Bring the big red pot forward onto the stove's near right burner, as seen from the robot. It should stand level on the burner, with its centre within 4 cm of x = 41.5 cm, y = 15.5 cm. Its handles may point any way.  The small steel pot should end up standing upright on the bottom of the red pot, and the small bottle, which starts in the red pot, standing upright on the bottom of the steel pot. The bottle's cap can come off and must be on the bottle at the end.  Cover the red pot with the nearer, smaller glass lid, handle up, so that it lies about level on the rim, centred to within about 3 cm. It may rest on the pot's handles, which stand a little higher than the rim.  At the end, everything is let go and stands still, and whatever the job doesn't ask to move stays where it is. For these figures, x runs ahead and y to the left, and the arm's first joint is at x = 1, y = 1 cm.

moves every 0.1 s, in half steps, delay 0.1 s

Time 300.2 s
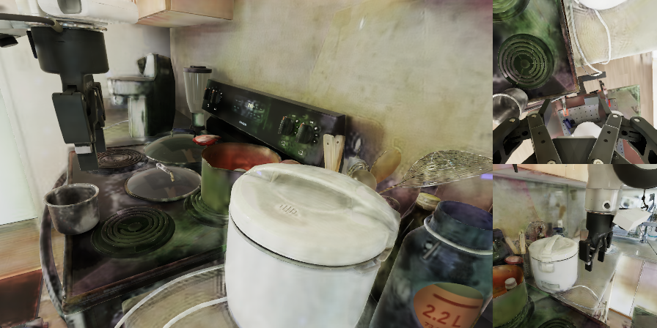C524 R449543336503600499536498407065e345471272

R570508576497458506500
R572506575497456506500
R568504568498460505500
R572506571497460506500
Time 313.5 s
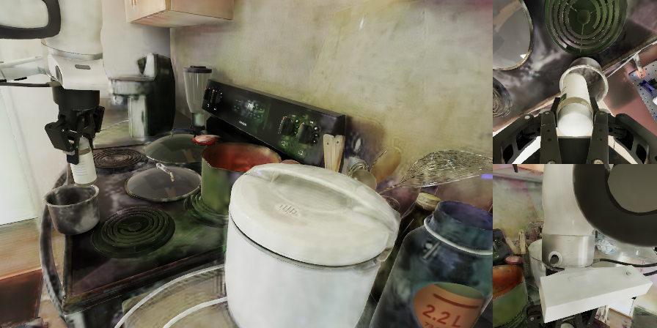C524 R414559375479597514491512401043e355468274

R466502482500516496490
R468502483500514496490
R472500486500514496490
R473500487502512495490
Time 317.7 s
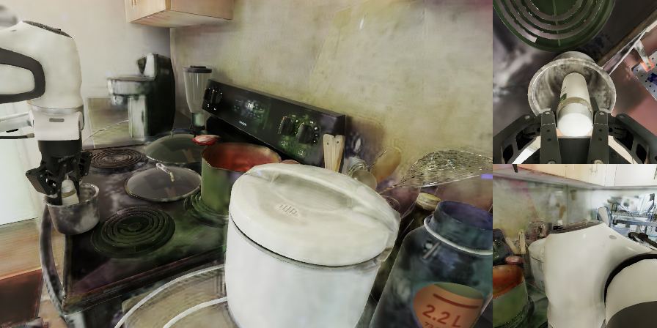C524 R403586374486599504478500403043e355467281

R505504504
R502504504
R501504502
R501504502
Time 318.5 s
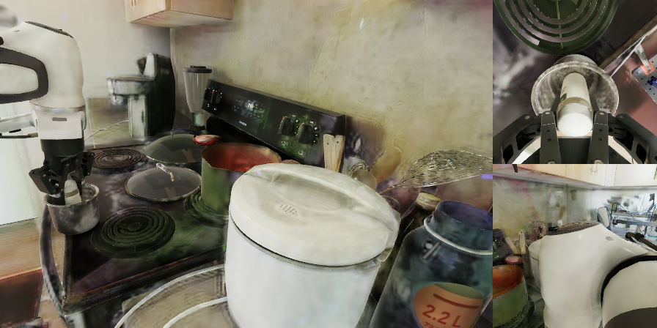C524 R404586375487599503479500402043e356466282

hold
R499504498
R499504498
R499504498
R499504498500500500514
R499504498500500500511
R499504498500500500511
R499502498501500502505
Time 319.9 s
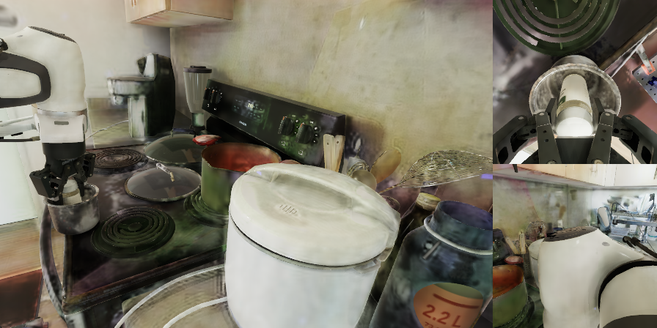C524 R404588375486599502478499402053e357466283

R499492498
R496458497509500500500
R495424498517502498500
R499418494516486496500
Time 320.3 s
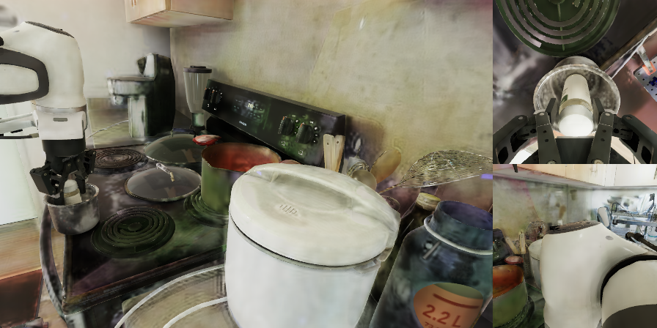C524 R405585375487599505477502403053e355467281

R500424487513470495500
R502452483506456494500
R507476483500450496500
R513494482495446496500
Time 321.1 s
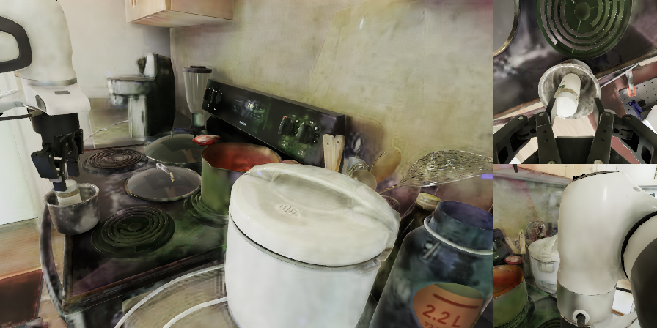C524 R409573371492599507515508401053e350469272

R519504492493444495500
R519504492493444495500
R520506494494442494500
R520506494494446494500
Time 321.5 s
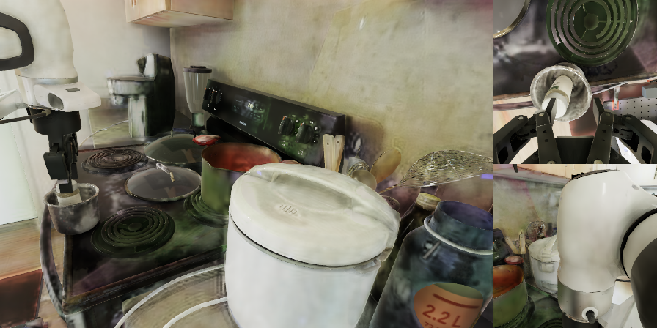C524 R411573368495600503540505409053e351469271

R518506495494448494500
R514506497495458496500
R514508497495458496500
R516508496497456495500
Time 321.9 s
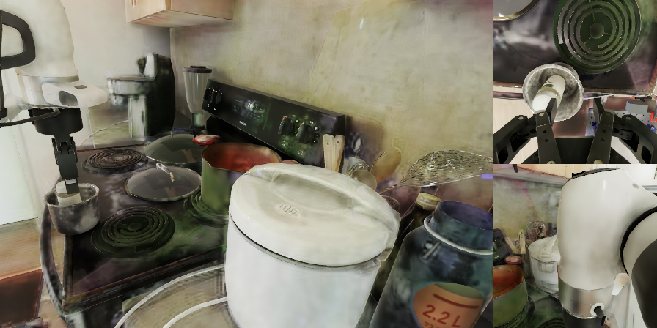C524 R414573367498600502560503420053e352469270

R516508496497462495500
R511510499498474496500
R507510501498484496500
R504510503498488496500
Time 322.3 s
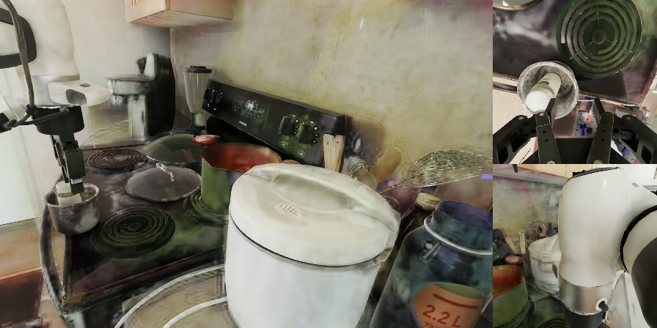C524 R415572366499600501571501429053e353469269

R505510504498490496500
R505510504499492498500
R505510504499494498500
R505510504
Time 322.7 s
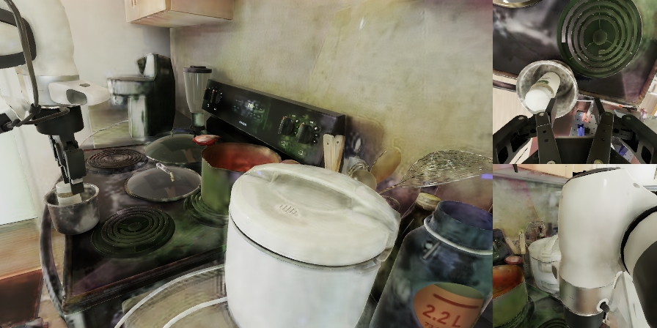C524 R415573366500600500572501431053e353469269

R503508505
R502506504
R502504504
hold
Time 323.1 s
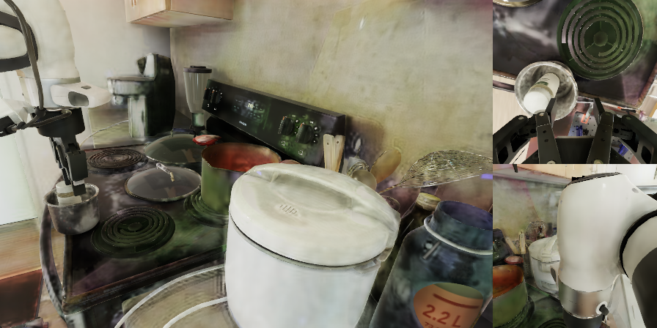C524 R416574366500600500574500432053e354469269

hold
hold
hold
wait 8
R499518498500500500467
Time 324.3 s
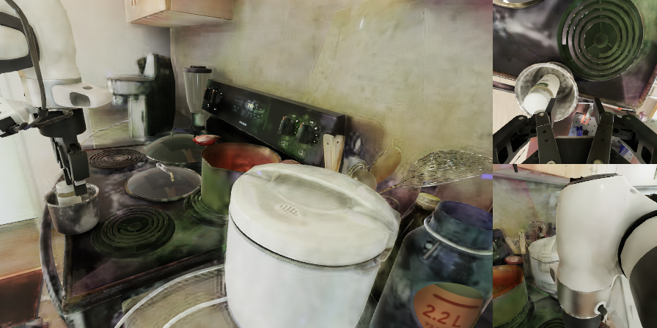C524 R416574366500600500574500432053e355468270

R499532498500500500467
R499542498500500500470
R499548498498500501479
R498544496500500500488
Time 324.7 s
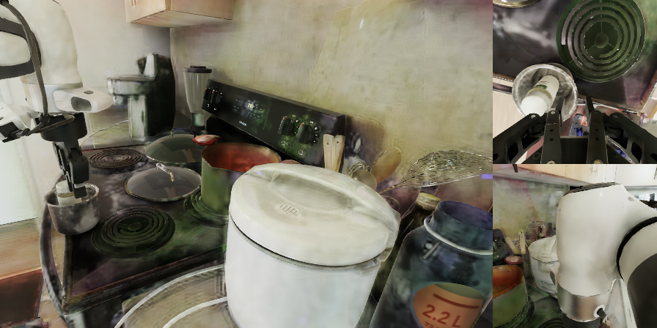C524 R416577366500600500574500432027e356468271

R497538499
R497534499
R496530497
R496528497
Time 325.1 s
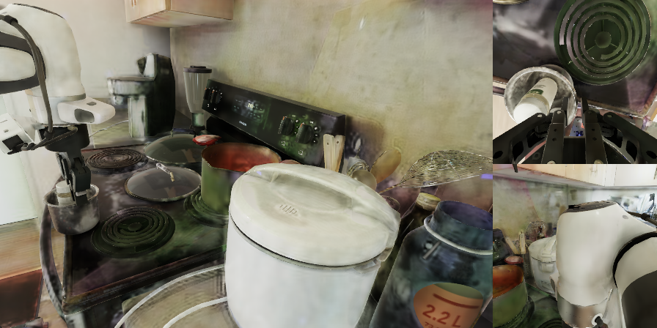C524 R416581366500600500573500432020e358467273

R495528498
R495524498
R495518498
R495514498
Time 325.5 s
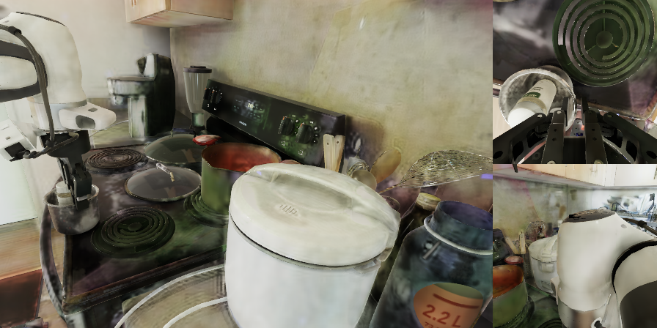C524 R417584366500600500573501432020e359467274

R495510498
R495510498
R495510498
R495508498
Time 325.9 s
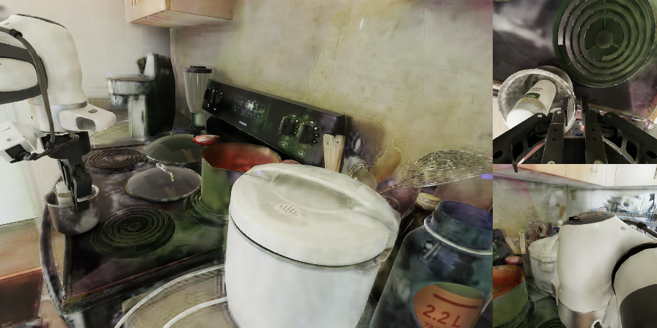C524 R416584366500600500573500432020e359467274

R497506499
hold
hold
hold
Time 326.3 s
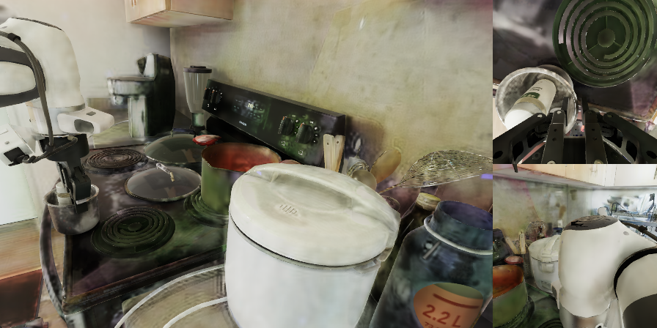C524 R416585366500600500574500433020e359467275

R500498500500502500480
R500498500500502500480
R500498500500502500483
R500498500500502500493
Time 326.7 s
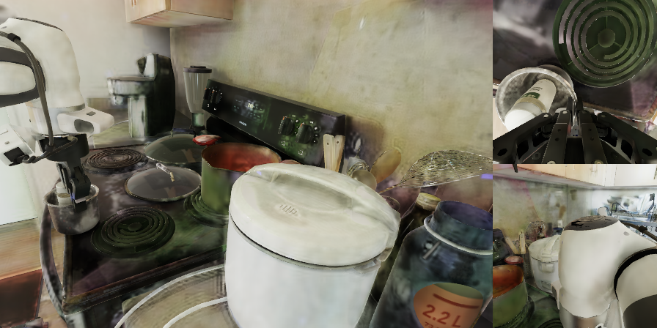C524 R416585366500600500574500433006e359467275

R500498500498502501495
hold
hold
hold
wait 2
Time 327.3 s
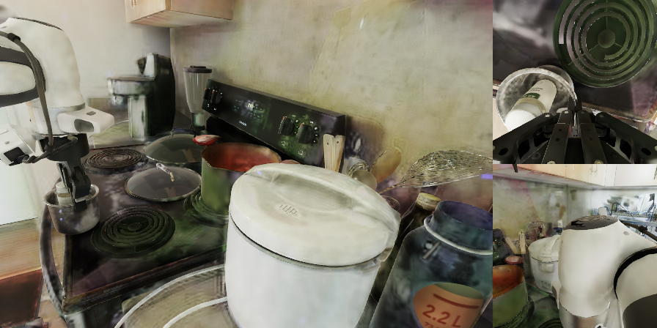C524 R416585366500600501574500432005e358467275

hold
R499454498
R500410500
R502414499
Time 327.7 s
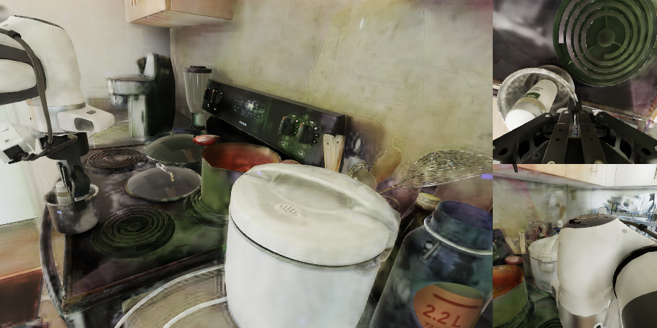C524 R416584366499600499573500432005e358467274

R504432500
R503460496
R503480494
R503486494
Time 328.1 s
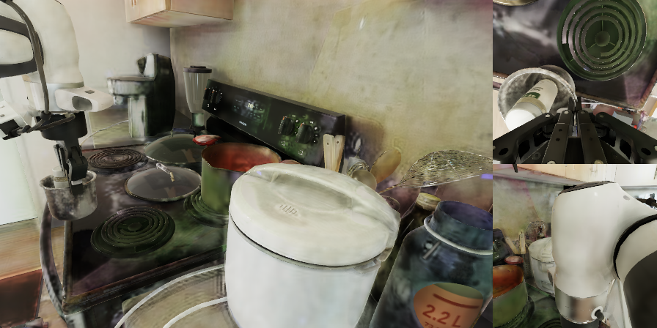C524 R415576367499600499573500432004e356468272

R504488495
R503488496
R503490496
R501494497
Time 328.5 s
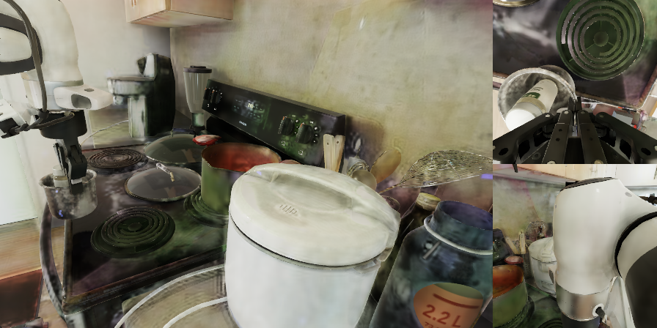C524 R416575366500600499573500432004e355468271

hold
hold
R497504499
R497504499
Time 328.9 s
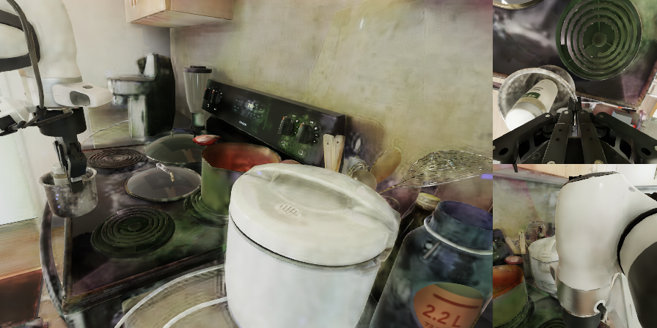C524 R416573366500600500573500431004e354469270

R497504499
hold
hold
hold
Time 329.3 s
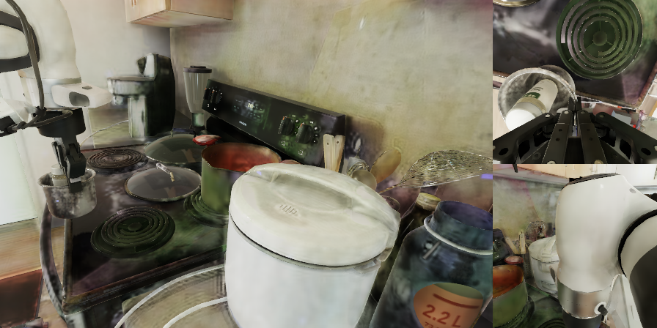C524 R416574366500600500573500432004e355469270

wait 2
R501458502
R504418503
R511372508502504499496
R521342514502510499496
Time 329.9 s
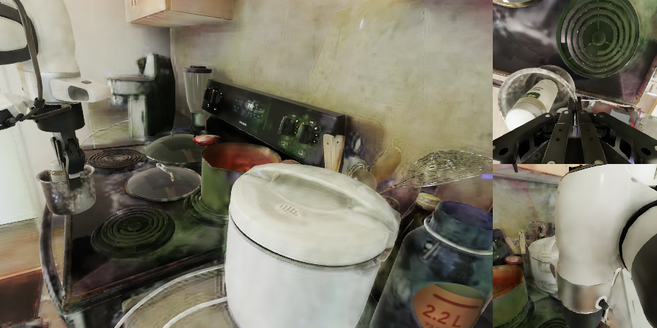C524 R416569366500600499573500432004e354469269

R545344526502524499496
R567356537500538500496
R584396543496548502496
R593432550495552503496
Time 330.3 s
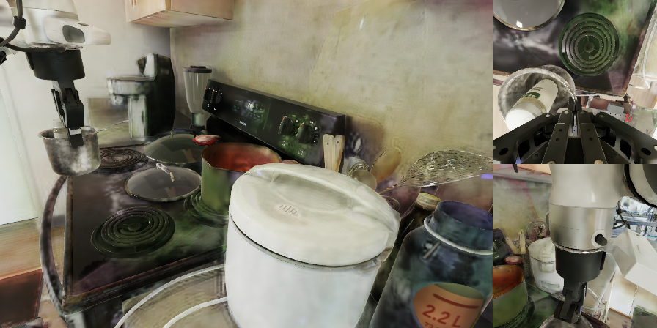C524 R421546368502600503566501425004e352470267

R581464550494544506496
R582484556494544506496
R584492560494548506496
R571496553494540506496
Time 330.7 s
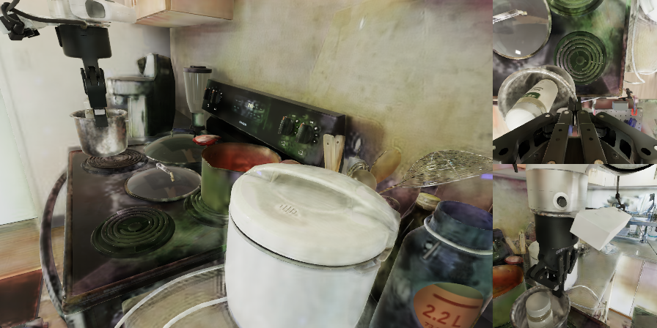C524 R432539373502600503548501412004e357467275

R575498555496542505496
R578500558496546505496
R568500552495540503496
R575502555495542503496
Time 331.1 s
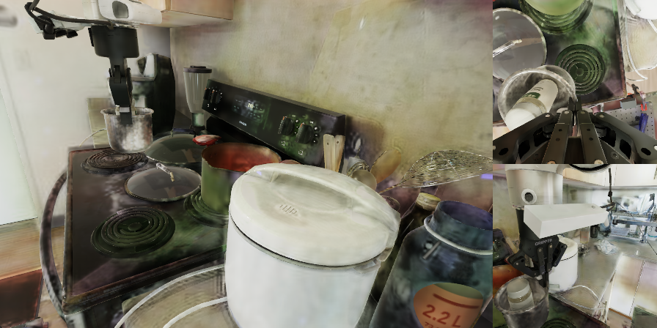C524 R443538378501600502530501405004e365465284

R579504560497546504496
R569504554497540504496
R576506557497542504496
R581506559497546504496
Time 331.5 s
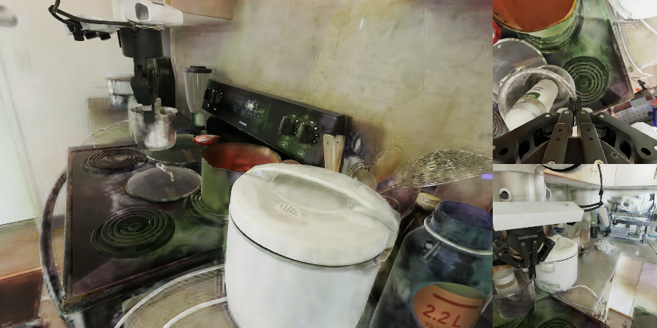C524 R452538383502600501511501401004e373464291

R569506554497540504496
R573506556498542505496
R579506560498546505496
R569506554498540505496
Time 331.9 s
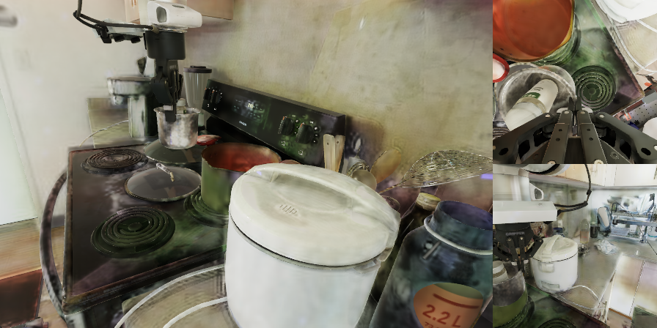C524 R462538388502600501491501400004e381465297

R576508557498542505496
R579510560498546505496
R568510555498540505496
R574516558499542507496
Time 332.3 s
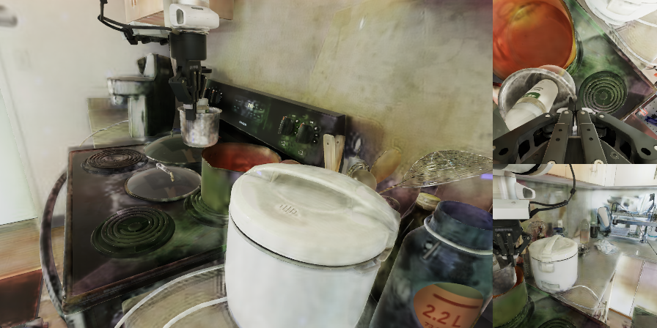C524 R472538393503600500472501404004e390468303

R579522560501546506496
R571520553501540506496
R576534553501540506496
R577546552501542506496
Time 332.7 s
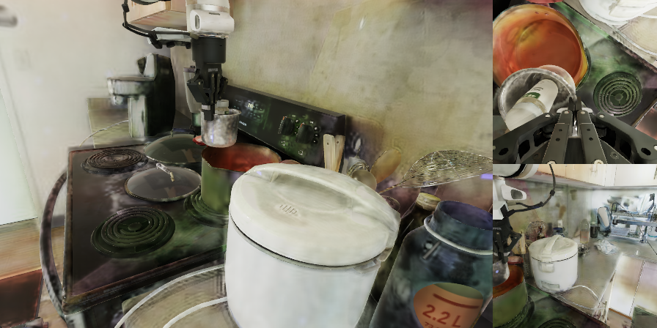C524 R482539399502600500454501411004e399472310

R572550550500540504496
R565568549498536505496
R557582547500532504496
R552592547500532504496
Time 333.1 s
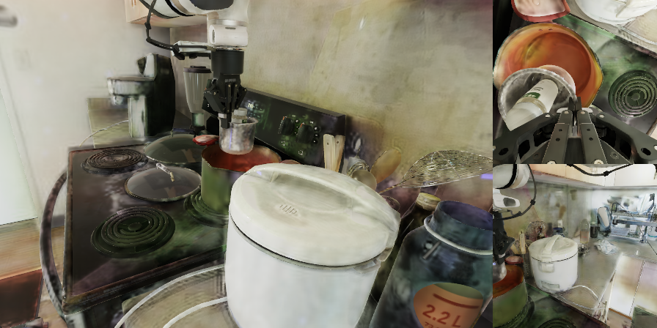C524 R491545403502600500439501420004e407477315

R542578541502524504496
R533584537501518502496
R524590532503514501496
R520600528503512501496
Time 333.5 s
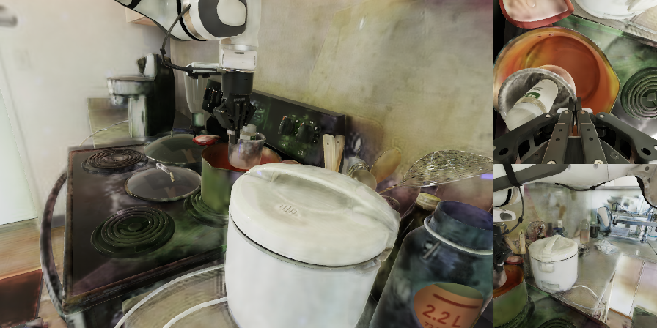C524 R496556406500600499432499427004e413482319

R513590525503510501496
R508588519501508502496
R504578516503506501496
R502570512502506499496
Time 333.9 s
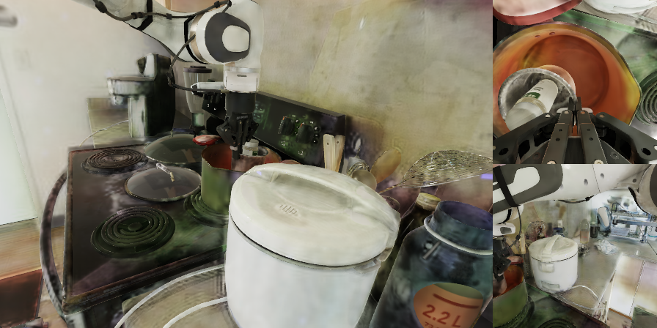C524 R498567408500600499430499428004e416485322

R499562512502506499496
R498556510
R498548510
R498544510
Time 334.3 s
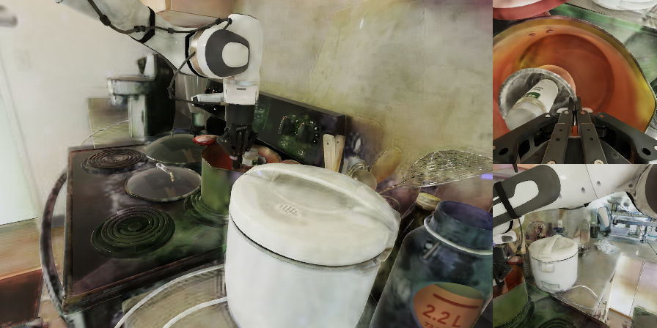C524 R499573408500600499430499429004e417486322

R498542510
R499542512
R499544512
R499540512
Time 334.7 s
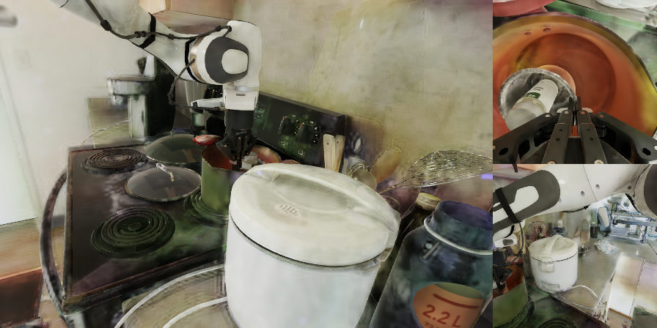C524 R498576408500600499430500429004e417486322

R498534510
R498528510
R498524510
R499522512
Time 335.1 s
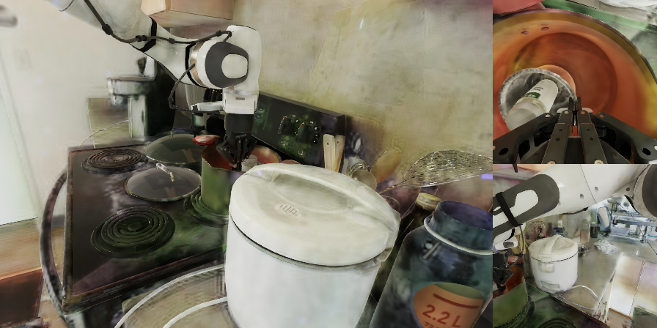C524 R498578408500600499430500429004e417486323

R498522510
R500520509
R499516507
R500508504
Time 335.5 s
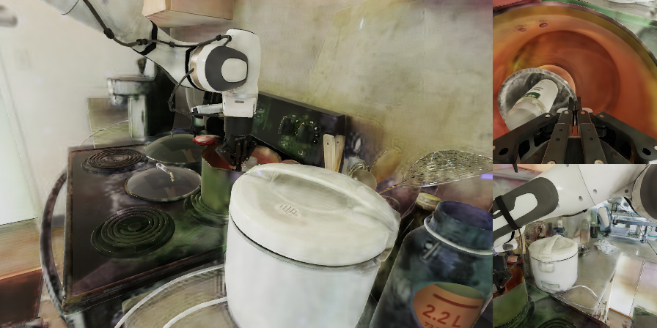C524 R498580409500600500429500430004e417487323

R500506500
R500506500
R500506500
R500506500
R500506500
R500506500
R500506500
R500506500
R500506500
R500506500
R500506500499500503516
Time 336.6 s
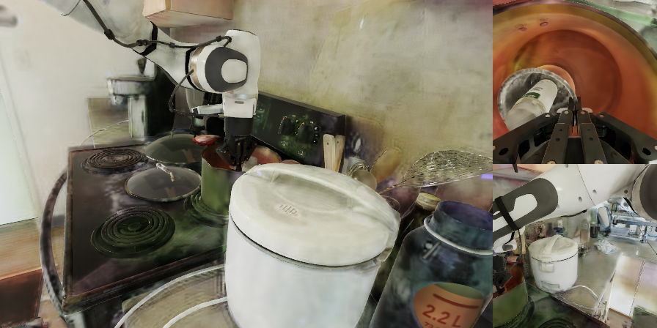C524 R499580409501600500428500430004e418487323

R500506500499500503516
R500504500499500503515
R501492502500500500506
R501480502
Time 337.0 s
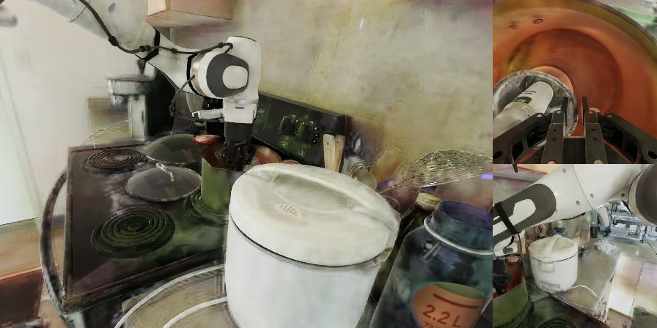C524 R498583409499600499428499430020e419488324

R500478500
R497482499
R494488497
R492492493
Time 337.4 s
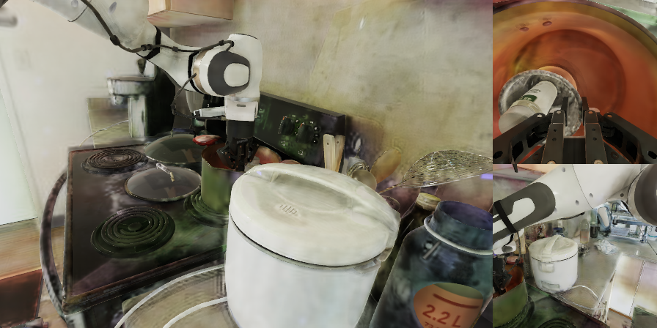C524 R500582410500600500428500431020e419488324

R490494494
R493496495
R493458495
R492418493
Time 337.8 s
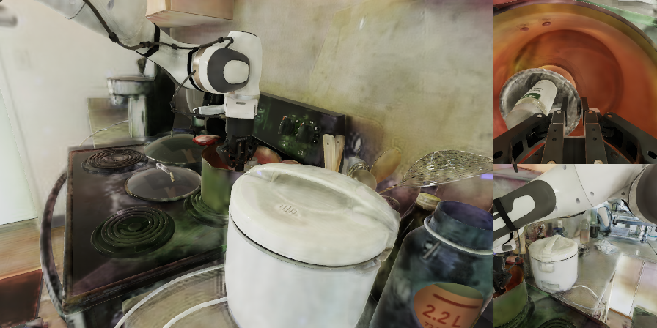C524 R499580410500600499428500430020e418487324

R470390473
R448378453
R437414445
R436456444
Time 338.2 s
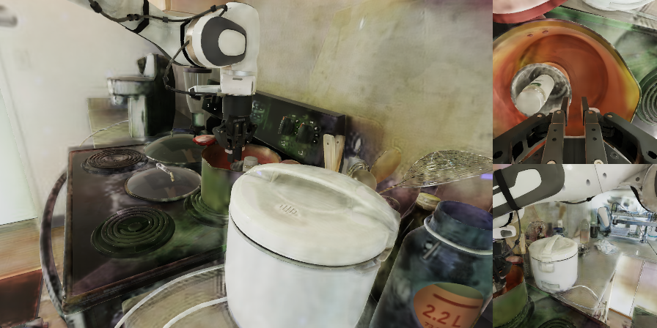C524 R496565406501600499428500431020e413483320

R443492449
R456510456
R468514465
R480510475507498501500
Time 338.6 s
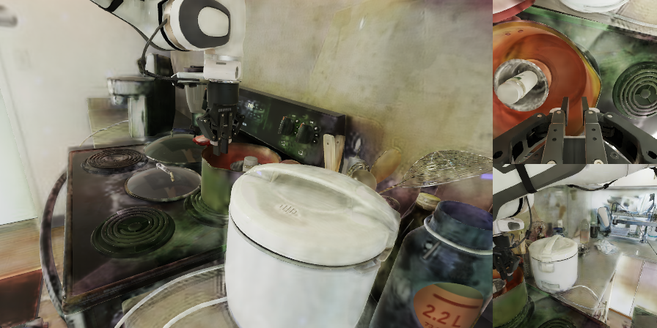C524 R487561399500600497428498431020e406476314

R485508481506498499500
R487504484506498499500
R488504486506498499500
R489504488506498499500
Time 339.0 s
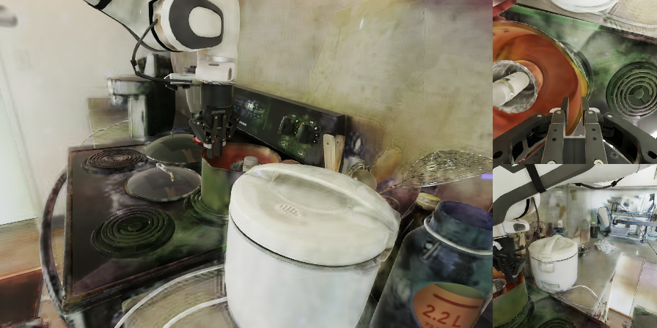C524 R484561396499600497428497431020e403474312

R493504490508498498500
R497504495508498498500
R501504497506498499500
R504504500506498499500
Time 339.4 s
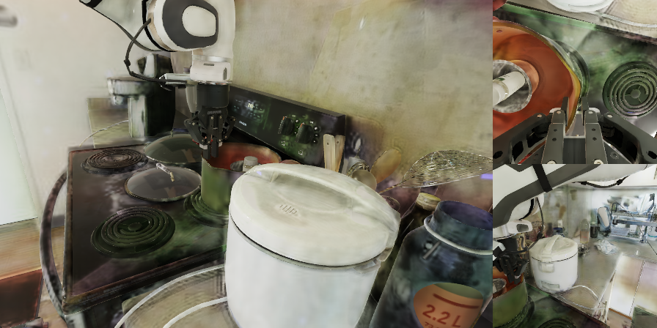C524 R482561395500600497427498431020e401472310

R505504502506498499500
R505504502506496499500
hold
hold
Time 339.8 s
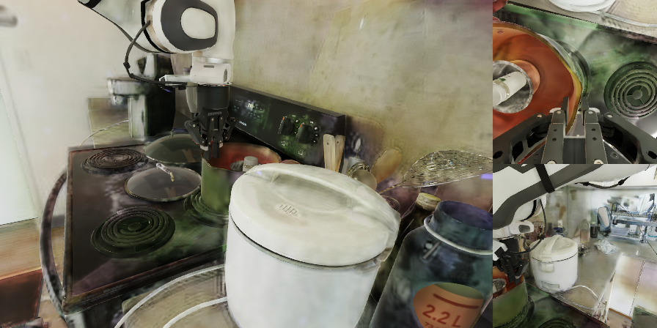C524 R483562394500600499428500431020e401472310

hold
R497498504
hold
hold
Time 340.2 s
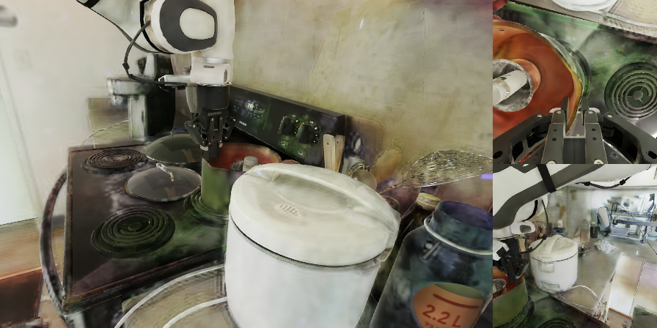C524 R483562395500600500429500430020e400472309

hold
hold
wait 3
R500524500498500501514
R500542500498500501514
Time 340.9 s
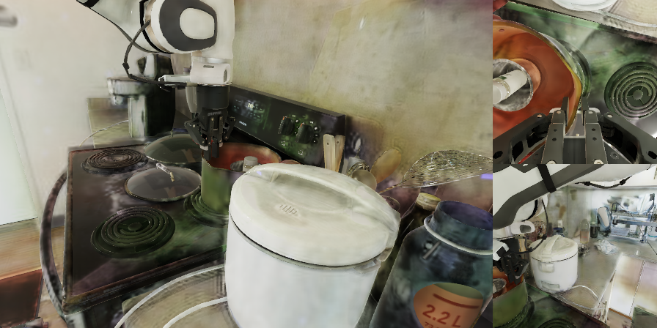C524 R483562395500600500429500430021e400472309

R501556502500500500512
R504558503
R506554503
R506544503
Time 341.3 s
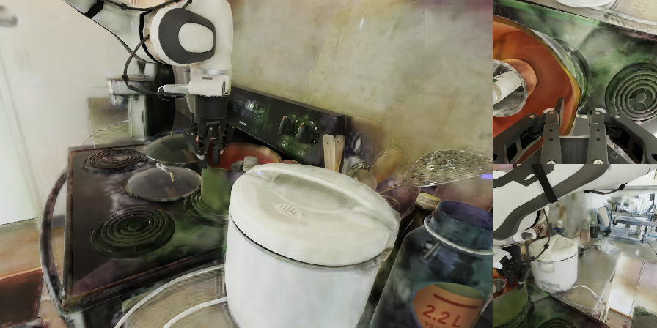C524 R482568394500600500429500430034e401472310

R506536503
R506530503
R506528503
R507528505
